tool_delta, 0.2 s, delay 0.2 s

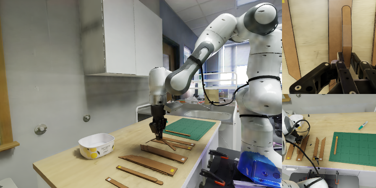R 82 270 680, 1 100 -1, -63 0 -78, 16. Camera 362, 0 7 100, 100 4 0

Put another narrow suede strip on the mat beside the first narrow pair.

R494422496499499501484
